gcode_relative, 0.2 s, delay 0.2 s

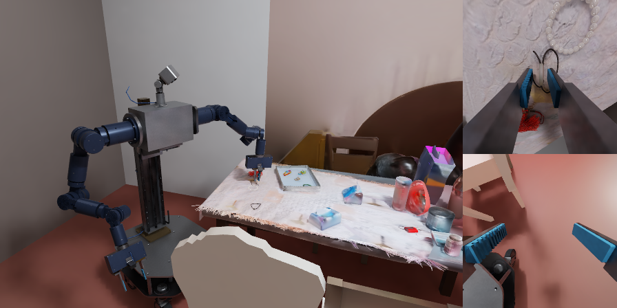R 421 -422 -142, 46 -1 -89, 1 -100 1, 92. L 345 486 36, -8 -2 -100, -51 -86 6, 20. Base. Head 46 52. Camera 1467 -875 847, -66 67 -34, 71 70 0

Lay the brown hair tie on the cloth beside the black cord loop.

T2 G91 G1 X0.0 Y0.0 Z0.0 A0.0 B0.0 C0.0 S0.0
